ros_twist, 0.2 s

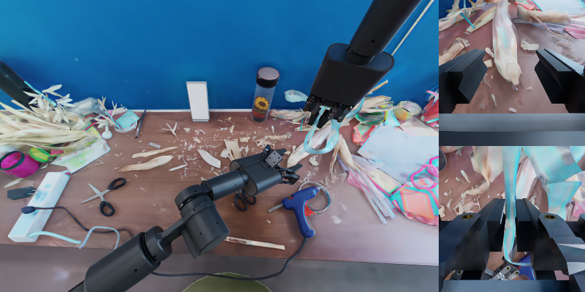R 578 -218 167, 18 -9 -98, -43 -90 0, 10. L 526 -173 49, 51 -74 -44, -82 -57 2, 50. Camera 244 6 541, 55 6 -83, 5 -100 -4

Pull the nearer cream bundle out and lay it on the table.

right_twist: {linear: {x: 0.000, y: 0.000, z: 0.000}, angular: {x: 0.00, y: 0.00, z: 0.00}}
right_gripper: {position: 0.005}
left_twist: {linear: {x: 0.030, y: -0.033, z: -0.039}, angular: {x: 0.05, y: 0.01, z: 0.04}}
left_gripper: {position: 0.052}
